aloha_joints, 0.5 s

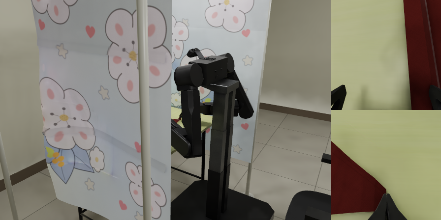R joints 20 24 24 -117 -12 -29 33, 306 -202 31, 83 3 -56, 4 -100 0, 0. L joints -16 -17 -12 121 -7 18 -67, 308 259 51, 63 22 -74, 4 -97 -26, 100. Camera -757 1456 795, 55 -76 -34, -81 -59 0
[-0.279, -0.302, -0.214, 2.112, -0.116, 0.316, -1.170, 1.00, 0.349, 0.415, 0.426, -2.049, -0.214, -0.504, 0.571, 0.00]

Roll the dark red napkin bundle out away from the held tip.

[-0.277, -0.247, -0.252, 2.036, -0.135, 0.338, -1.096, 0.99, 0.357, 0.415, 0.425, -2.028, -0.217, -0.509, 0.579, 0.00]
